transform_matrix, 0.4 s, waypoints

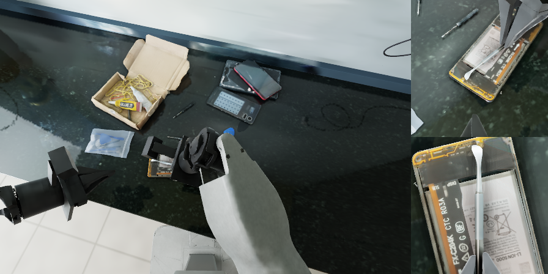R 359 56 24, 9 41 -91, 98 -22 0, 5. L 318 194 109, 45 -65 -61, -81 -58 1, 0. Camera 240 -15 524, 38 0 -93, 2 -100 0
right matrix: 0.200 0.975 0.092 0.359 0.884 -0.220 0.413 0.056 0.423 -0.002 -0.906 0.024; gripper: 0.005
left matrix: 0.366 -0.812 0.455 0.318 -0.491 -0.583 -0.647 0.194 0.791 0.013 -0.612 0.109; gripper: 0.000

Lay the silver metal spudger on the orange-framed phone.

right matrix: 0.202 0.975 0.091 0.360 0.883 -0.222 0.413 0.056 0.423 -0.003 -0.906 0.029; gripper: 0.023
left matrix: 0.365 -0.812 0.455 0.318 -0.491 -0.583 -0.647 0.194 0.791 0.013 -0.612 0.109; gripper: 0.023
